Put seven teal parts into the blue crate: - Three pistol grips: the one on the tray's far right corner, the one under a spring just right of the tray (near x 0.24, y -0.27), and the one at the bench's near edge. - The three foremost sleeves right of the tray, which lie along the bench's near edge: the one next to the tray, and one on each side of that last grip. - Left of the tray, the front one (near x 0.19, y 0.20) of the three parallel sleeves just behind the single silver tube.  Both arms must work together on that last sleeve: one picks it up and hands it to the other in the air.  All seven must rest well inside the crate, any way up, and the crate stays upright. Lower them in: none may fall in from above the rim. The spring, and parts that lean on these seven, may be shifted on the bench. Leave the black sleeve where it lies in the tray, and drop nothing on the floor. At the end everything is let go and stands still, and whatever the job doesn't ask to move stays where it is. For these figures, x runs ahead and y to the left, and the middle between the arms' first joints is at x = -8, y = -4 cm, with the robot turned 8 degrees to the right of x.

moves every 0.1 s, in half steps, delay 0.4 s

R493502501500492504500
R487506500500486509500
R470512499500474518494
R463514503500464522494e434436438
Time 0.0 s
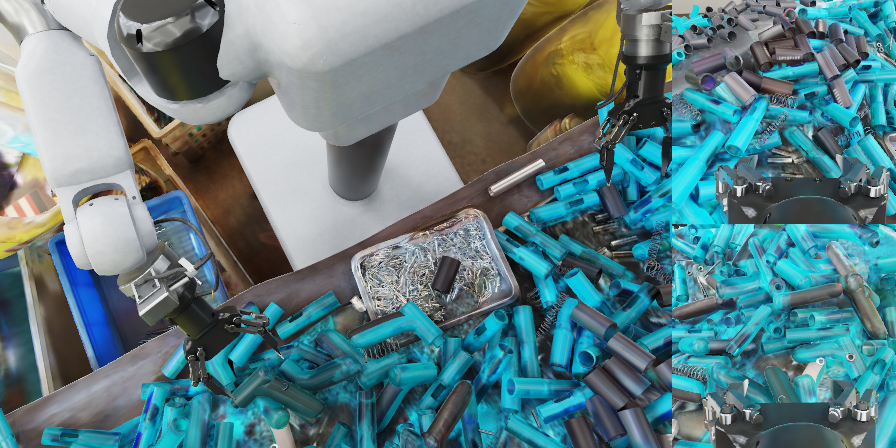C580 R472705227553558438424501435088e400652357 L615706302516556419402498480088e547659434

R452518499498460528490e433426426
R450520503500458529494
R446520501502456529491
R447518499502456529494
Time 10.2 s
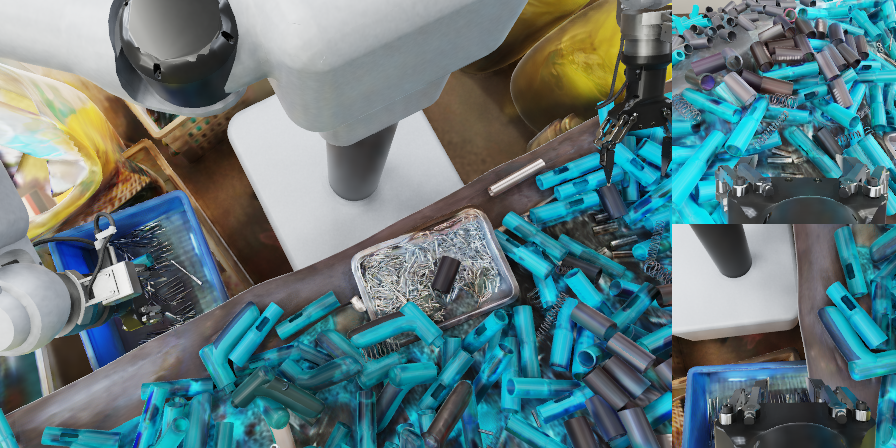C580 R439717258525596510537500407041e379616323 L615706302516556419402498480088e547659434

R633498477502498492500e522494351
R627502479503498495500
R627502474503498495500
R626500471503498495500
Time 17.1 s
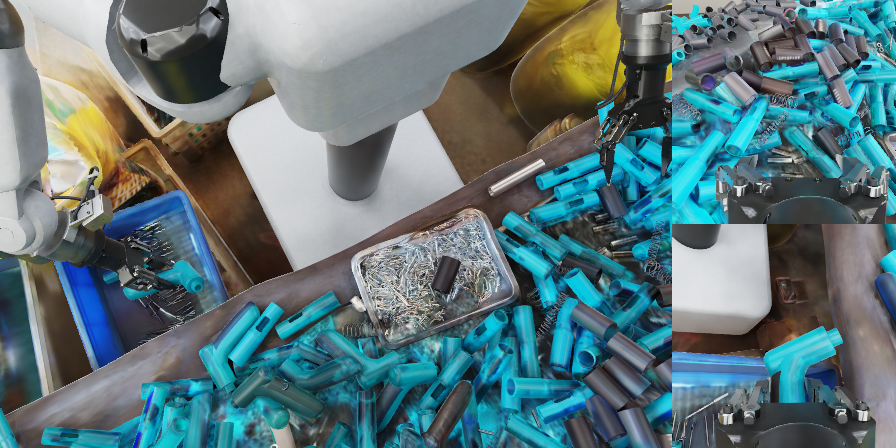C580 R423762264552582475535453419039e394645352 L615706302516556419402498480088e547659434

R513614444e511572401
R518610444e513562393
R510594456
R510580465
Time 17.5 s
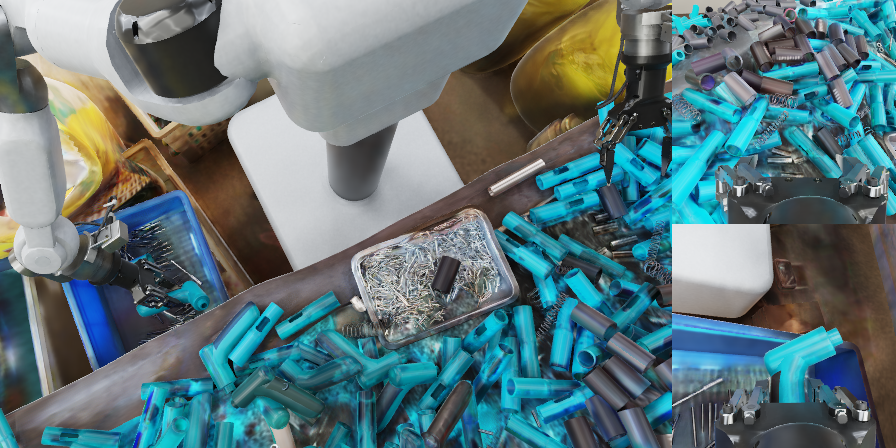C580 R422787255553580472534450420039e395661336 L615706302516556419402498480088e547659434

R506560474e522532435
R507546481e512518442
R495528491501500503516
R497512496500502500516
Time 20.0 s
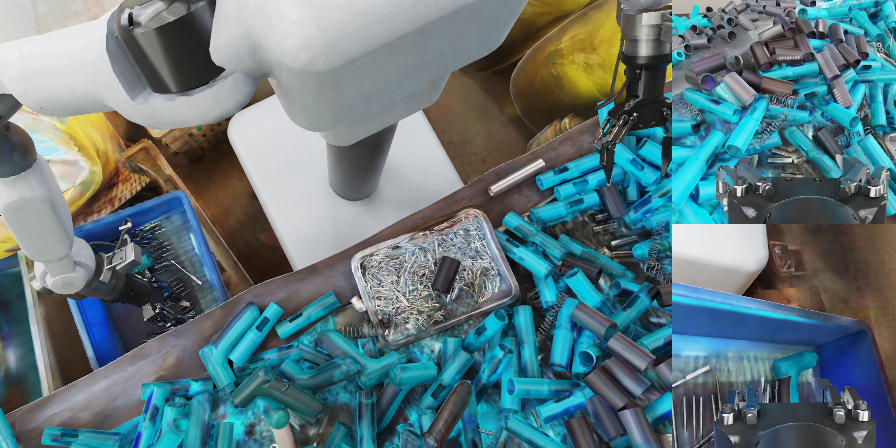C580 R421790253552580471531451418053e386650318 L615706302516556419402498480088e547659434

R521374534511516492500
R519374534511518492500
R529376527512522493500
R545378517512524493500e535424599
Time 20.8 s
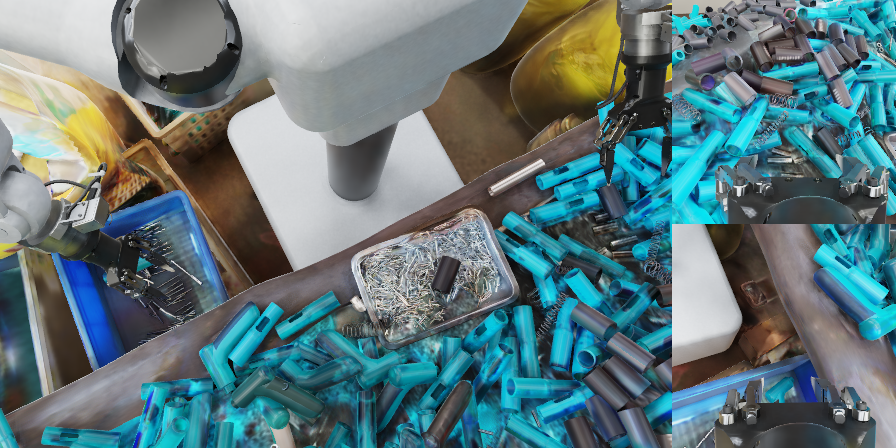C580 R428739265550581469500464407053e382603333 L615706302516556419402498480088e547659434

R632462470516530485494e504582542
R634474455511532485494
R635486458513528486494
R634488460513526486500
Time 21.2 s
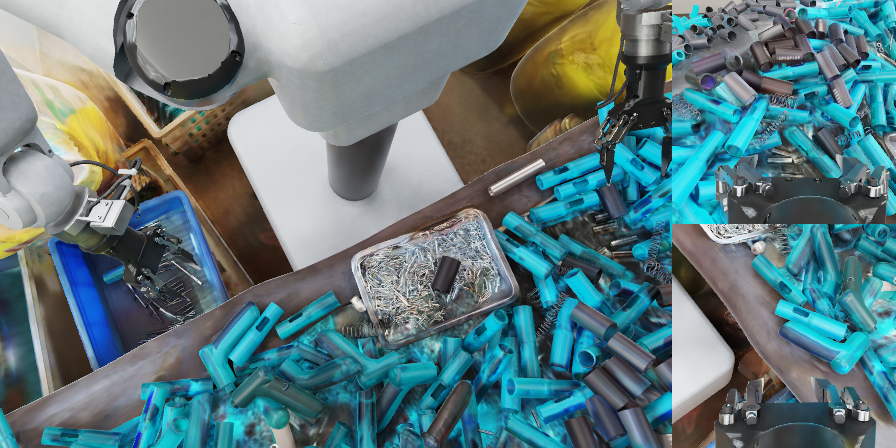C580 R446724262547582467472478406053e386600345 L615706302516556419402498480088e547659434

R624490459512526488500e482632425
R615490464511522490500
R586490472506514492500
R562490481503510493500
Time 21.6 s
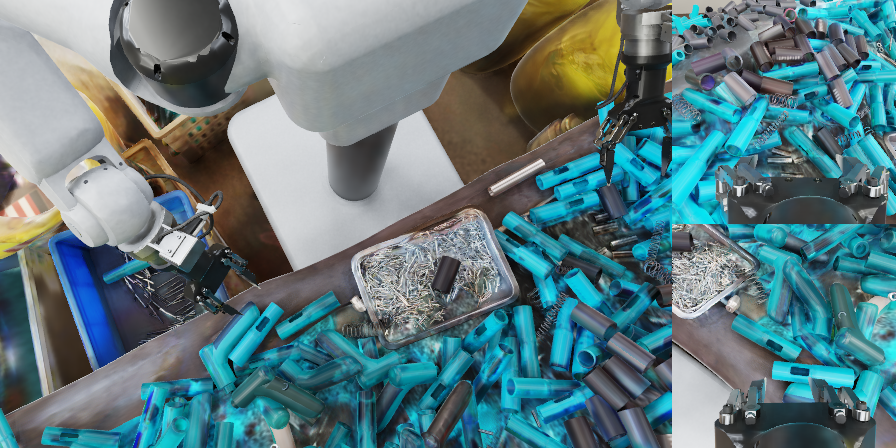C580 R471722253545582464448491415047e384620341 L615706302516556419402498480088e547659434

R528498493e488496432
R510498498e494494475
hold
hold
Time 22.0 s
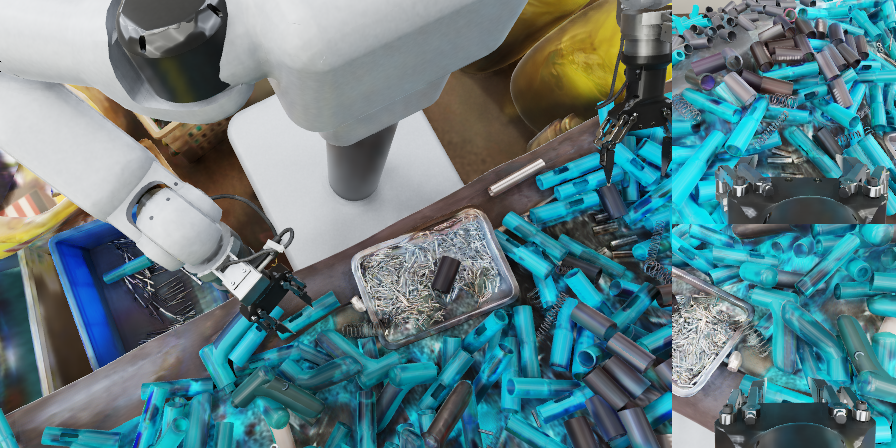C580 R488721247544582464436500423046e382637326 L615706302516556419402498480088e547659434

hold
R503516495
R504530491
R506548483e495498431
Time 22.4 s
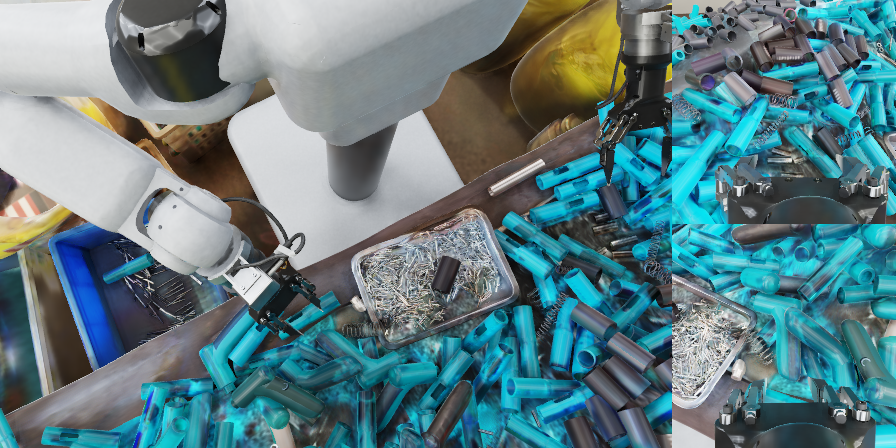C580 R489721247544582464437500423046e380637318 L615706302516556419402498480088e547659434

R509556480e497498412
R511558481
R517550479
R522538477e512520437
R521530479e513514435
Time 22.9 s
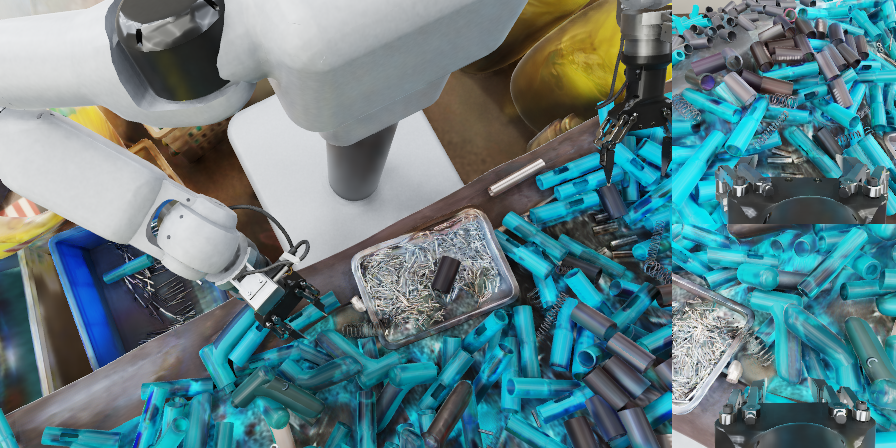C580 R491729245545582464437500423046e381639310 L615706302516556419402498480088e547659434

R518516480
R518506482
R510500487498502499460e506502474
R504500495500502500460e502490477
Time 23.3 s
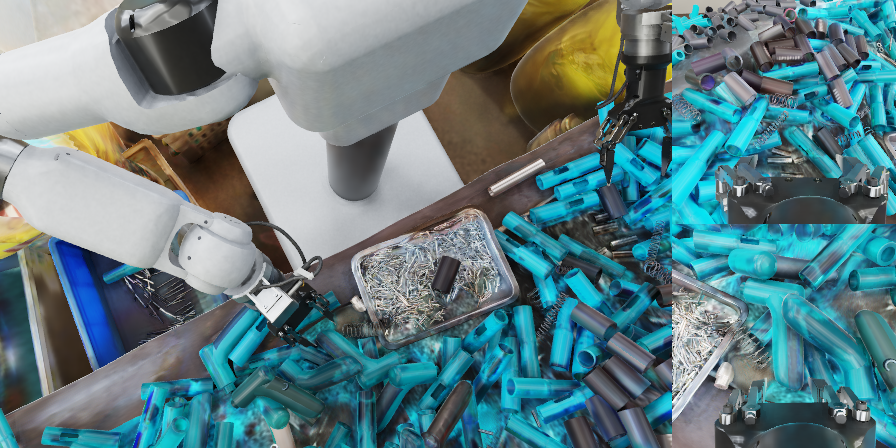C580 R496738241545582464437500423046e382643298 L615706302516556419402498480088e547659434

R500500500499500502466
R500500500500500500466
R500500500500500500466
R501496503500494500490
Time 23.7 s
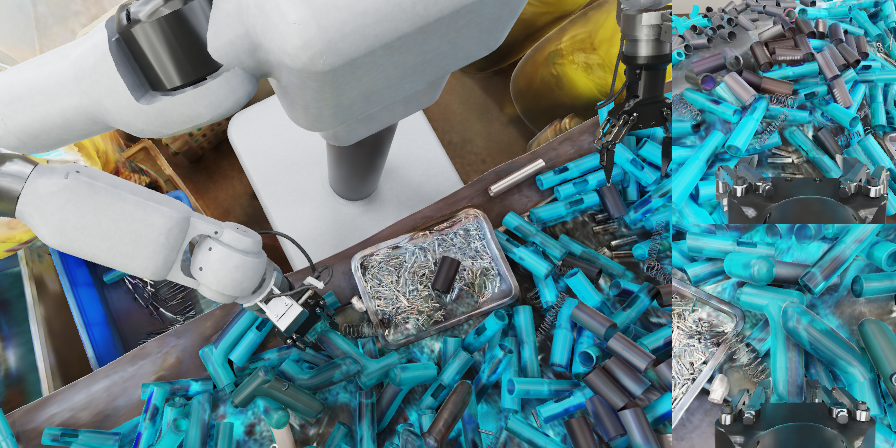C580 R498738239544582463436500423035e384644294 L615706302516556419402498480088e547659434

R500494504500490500490
R500492504500488500490e498448453
R500492509500488500490e499442446
R499492511502486501490
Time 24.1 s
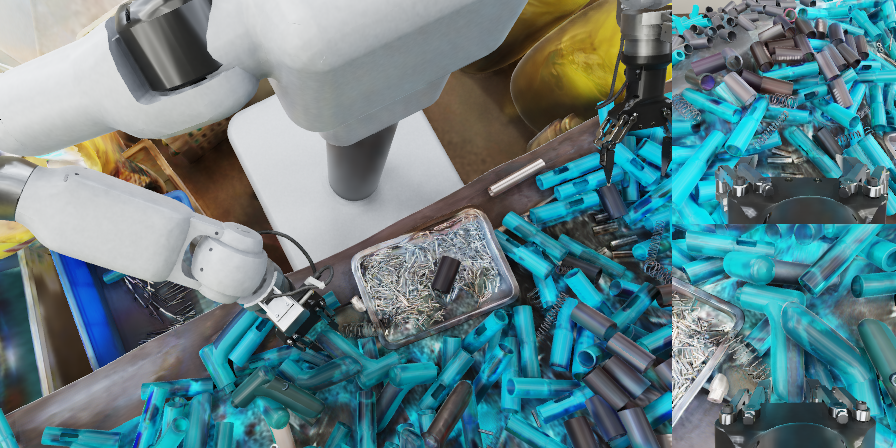C580 R498738239545582464437500422035e384642291 L615706302516556419402498480088e547659434

R501494516502484501490
R500494513502484501490
R500494509502486501490
R498492504500486500490
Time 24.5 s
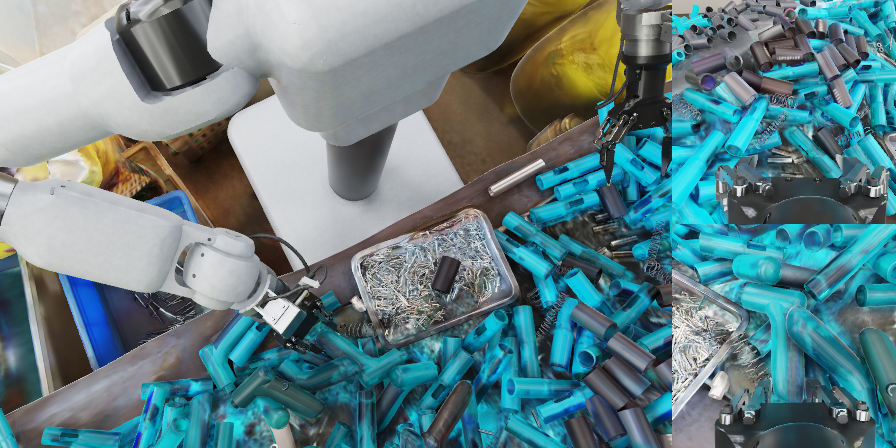C580 R498736239548581467444500417035e384633283 L615706302516556419402498480088e547659434

R499490502498486499490e517438450
R498490504499484502490
R497490505499484502490
R496484505500482500490e552404423
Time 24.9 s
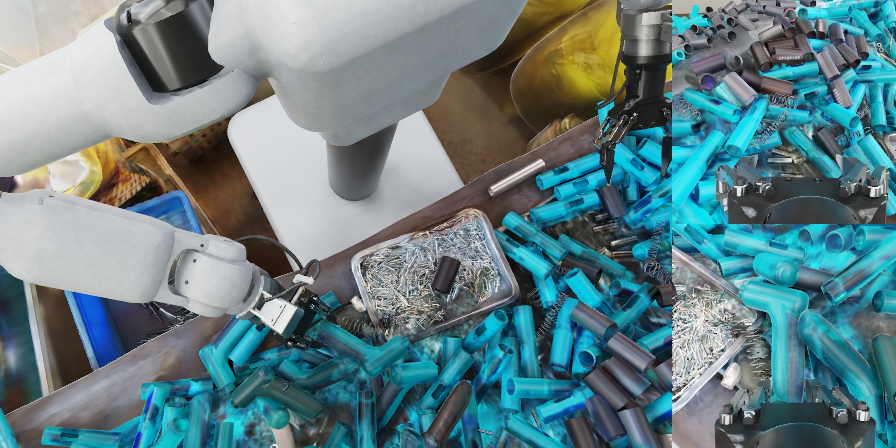C580 R498734242552582474455501411035e386621274 L615706302516556419402498480088e547659434

R491484509500482500490
R482462509499482502490
R474440517499480502490
R478442514497484501490
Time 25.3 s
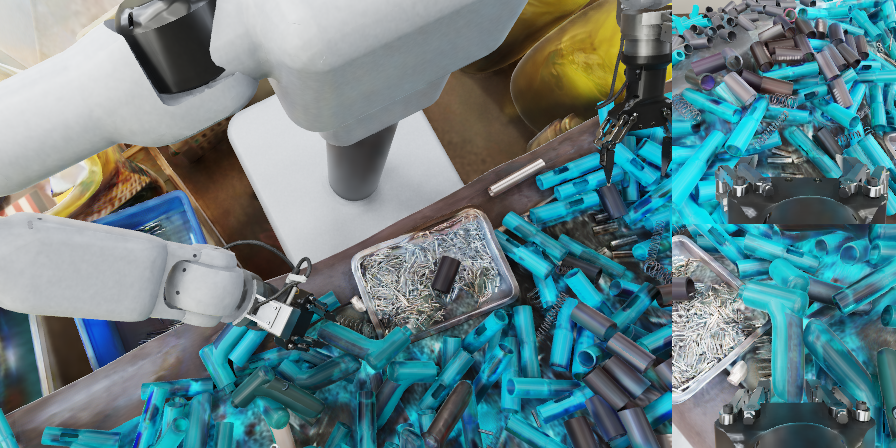C580 R498731243555581481466501406035e394603263 L615706302516556419402498480088e547659434

R481458513500490500490
R492478507
R498494499
hold
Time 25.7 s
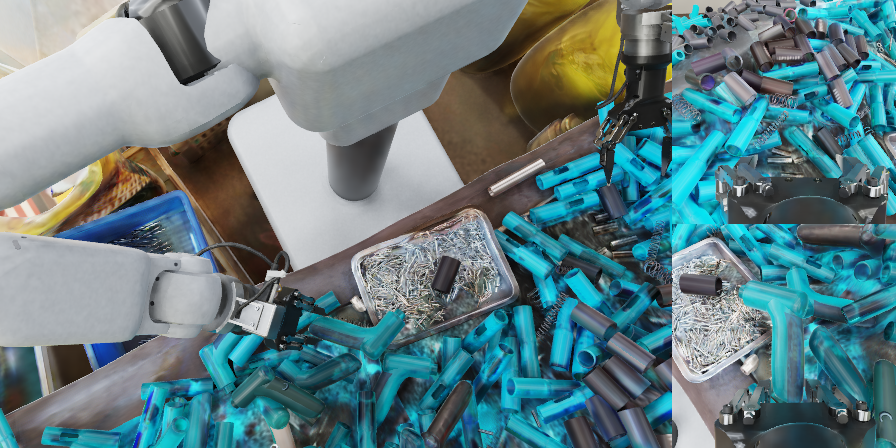C580 R494723245556582487477500403035e404586256 L615706302516556419402498480088e547659434

hold
R482498505499496502490
R463498509498494504490
R425500513495492506490
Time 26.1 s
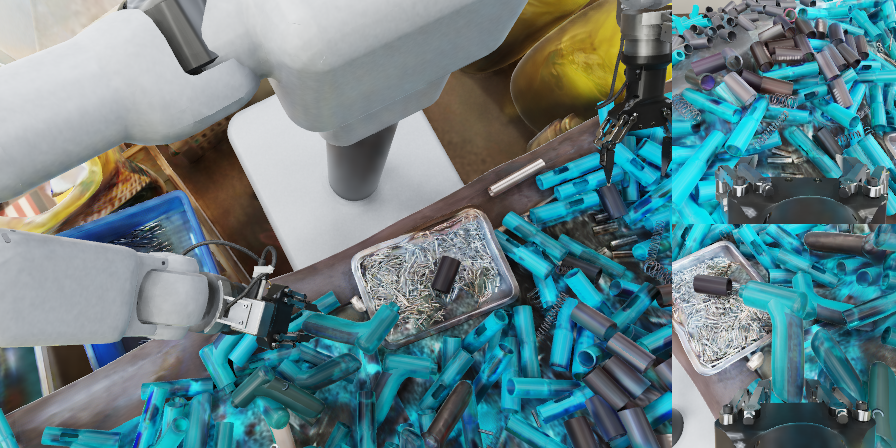C580 R492720247556582488480500402035e408577257 L615706302516556419402498480088e547659434

R401500517494488508490
R381504519493488510490
R373502520493486510490
R365504522493486510490
R367502519492486512490
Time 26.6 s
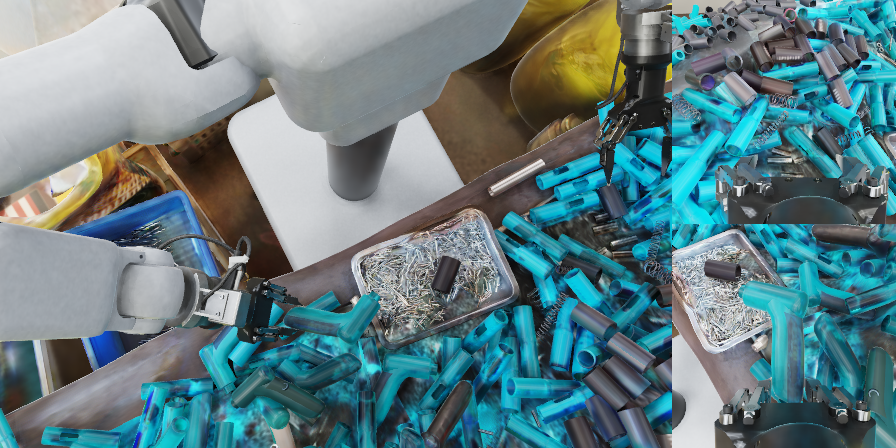C580 R480720250555583490486497401035e412571258 L615706302516556419402498480088e547659434

R367508519492488512490
R369510515490486511490e471504524
R371528514492486512490e453524524
R377542508491486509490
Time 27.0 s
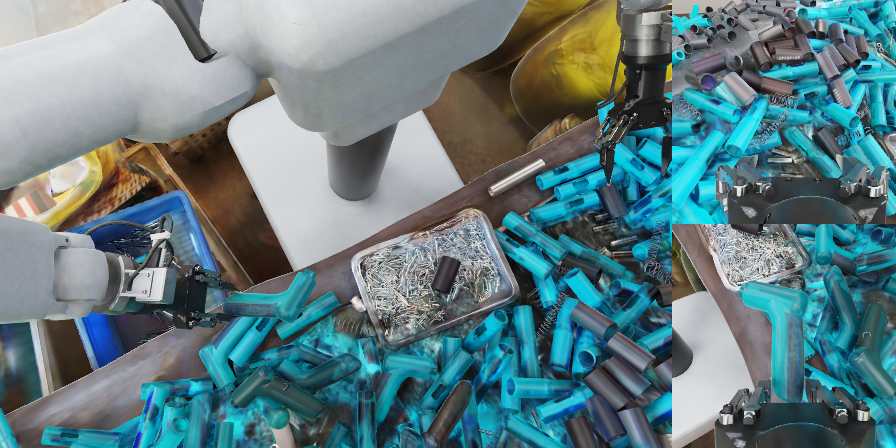C580 R454720256551586492498492400035e415566259 L615706302516556419402498480088e547659434

R388564502491484509490
R395582497490484511490
R418598490490484511490
R431610487493486510490
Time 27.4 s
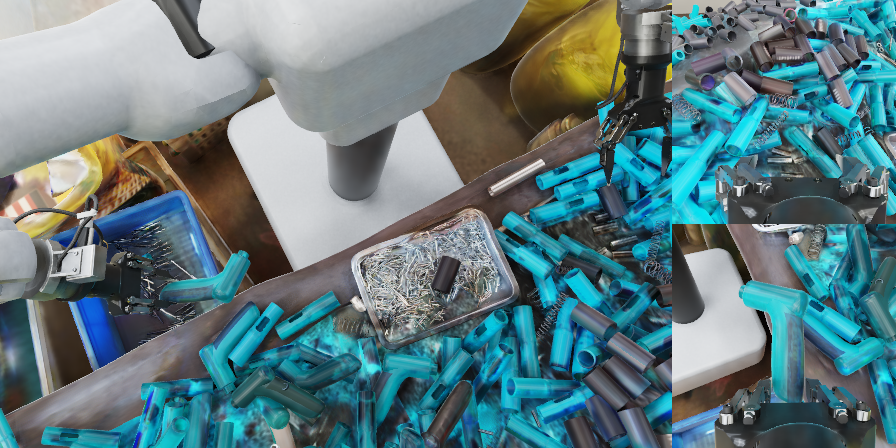C580 R426727260545589492512485402035e407572262 L615706302516556419402498480088e547659434

R450616479492488507490
R457620475492488507490
R465622475494488508490
R465622470494488508490
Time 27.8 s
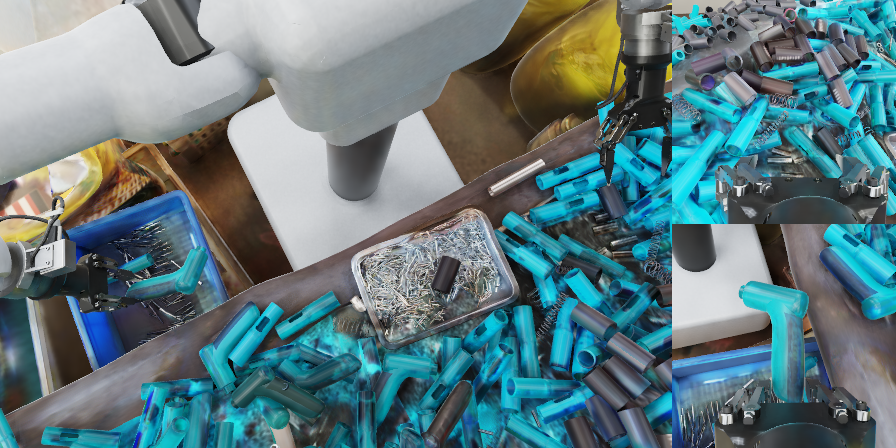C580 R411748259540591492524481405035e397591264 L615706302516556419402498480088e547659434

R469622468492490507490
R467622467492490507490
R481620466493494506490
R489616462494498504490
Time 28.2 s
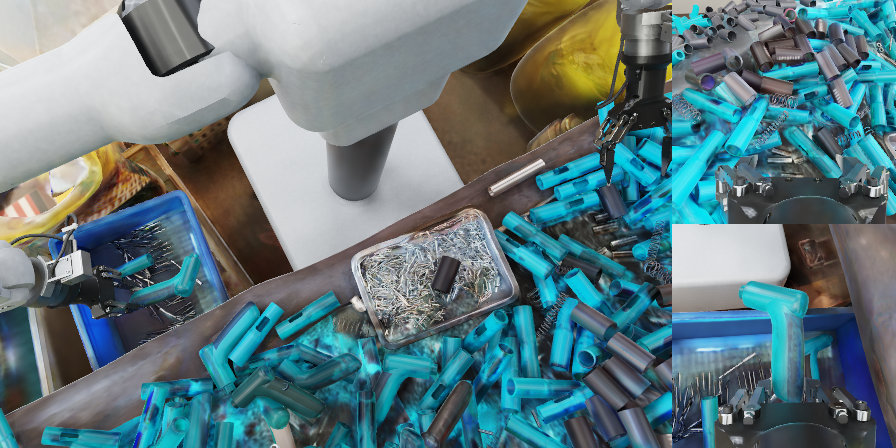C580 R406770256537593493533480408035e389611268 L615706302516556419402498480088e547659434

R498598466
R498580468e519596534
R495558473e520574527
R493546481
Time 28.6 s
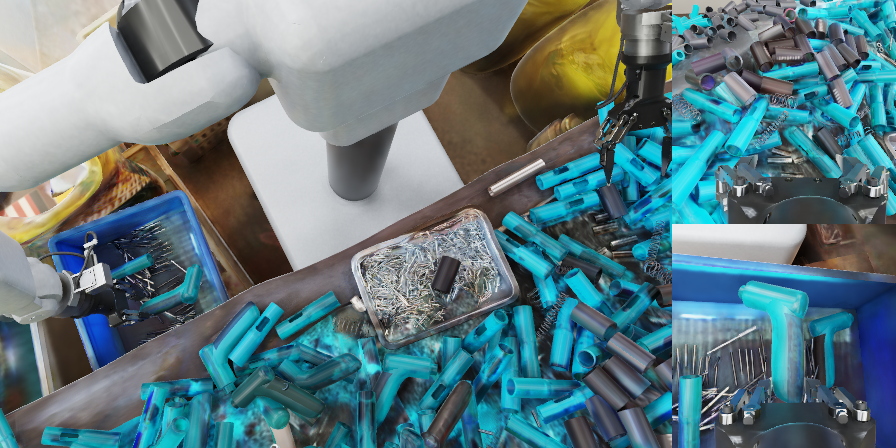C580 R403798252535593492538478410035e388638276 L615706302516556419402498480088e547659434

R491526487499500502515
R496510489500500500515
R495502496500500500513
hold
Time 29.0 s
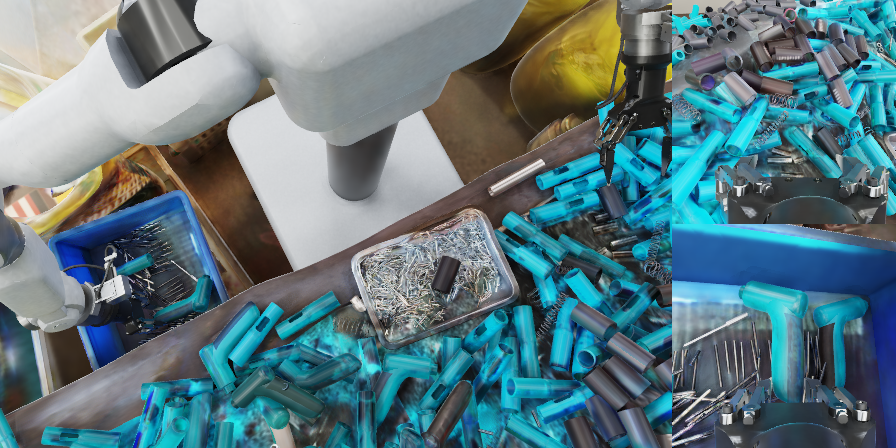C580 R404810248534594491538478410035e391652280 L615706302516556419402498480088e547659434

hold
hold
hold
R498478504
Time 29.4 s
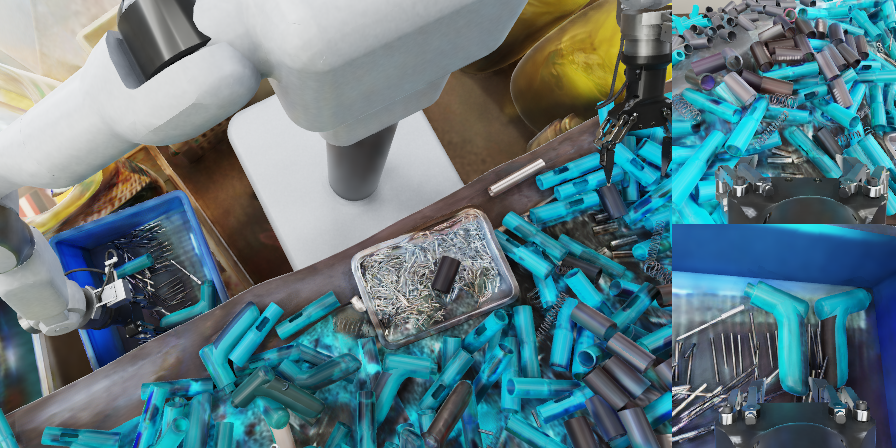C580 R403811247534594491538478410049e392655281 L615706302516556419402498480088e547659434

R497458507
R491422514
R495398524
R503378530
R515372534504498500500
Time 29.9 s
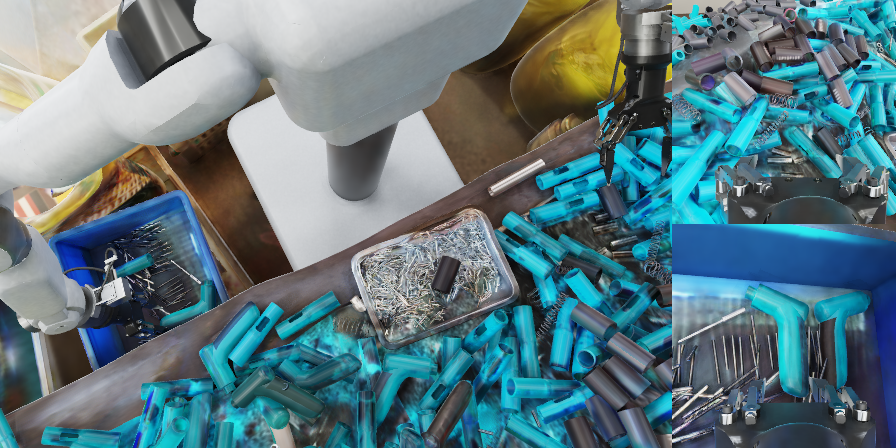C580 R402805248534594490538477410049e390645279 L615706302516556419402498480088e547659434

R528370535507496499500
R533370533507496499500
R534372532509496500500
R534372532508496502500
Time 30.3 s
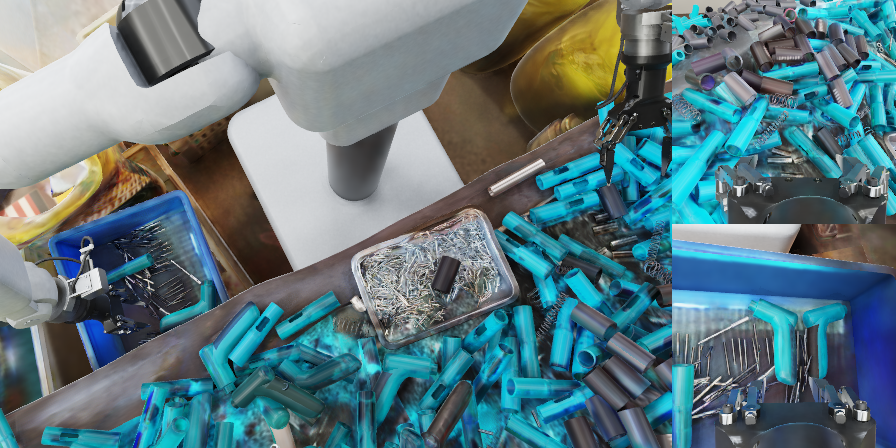C580 R401783251533594490538477410049e388624272 L615706302516556419402498480088e547659434

R543372525506496501500e583376442
R551376524508496502500e596382448
R572388516511496501500
R589398509511496501500
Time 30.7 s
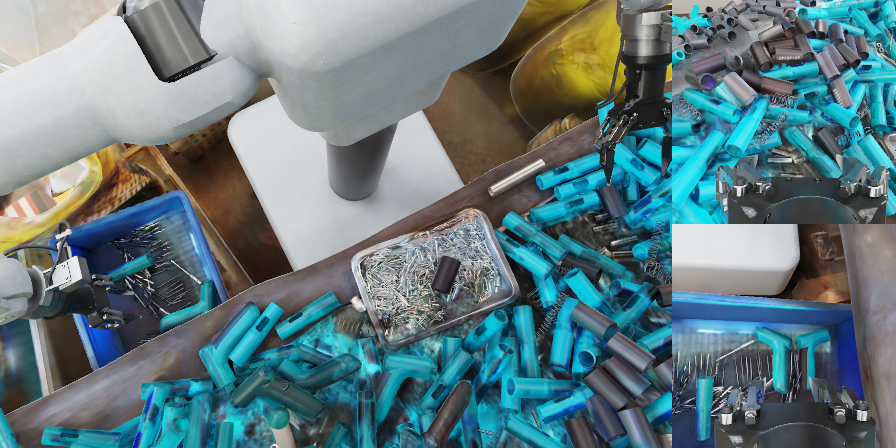C580 R406756255532595495541481411049e396596262 L615706302516556419402498480088e547659434

R610422497509494500500
R626442487508494502500
R636466480508494502500
R638482475509494500500
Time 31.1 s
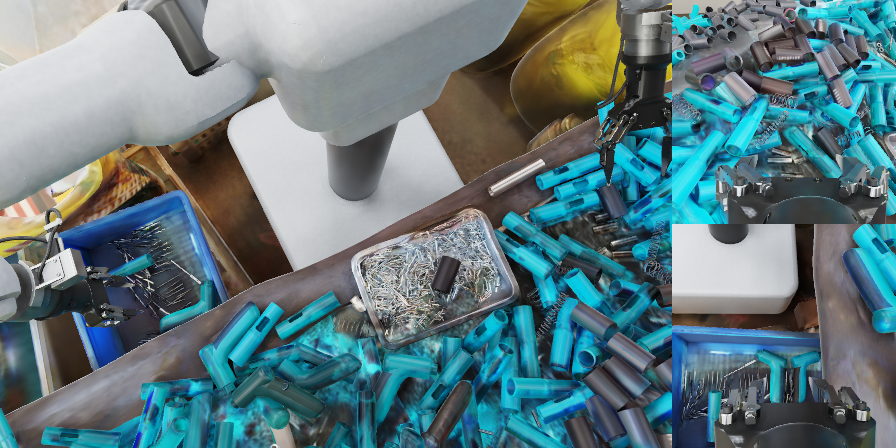C580 R418732257530595501544487411049e413573255 L615706302516556419402498480088e547659434

R637492477509494500494
R633496472508492502494
R625498475508492502494
R616500475506492501500
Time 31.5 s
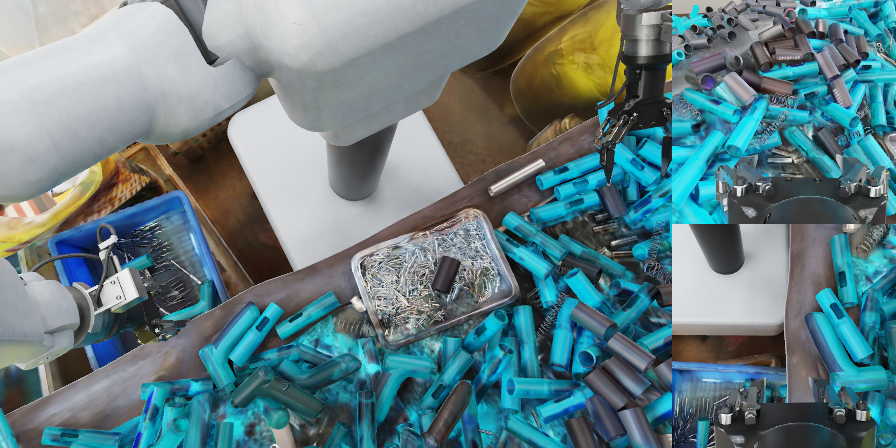C580 R444724252529595508547493412049e427562253 L615706302516556419402498480088e547659434

R585500480504494500500e514516480
R558500485e506514487
R528502493
R507500499
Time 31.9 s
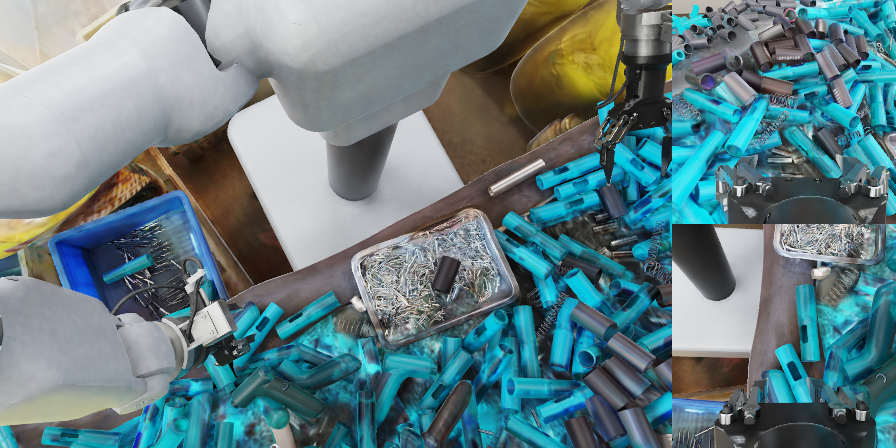C580 R472723246527595515551499414042e434563248 L615706302516556419402498480088e547659434

hold
hold
hold
R507514503
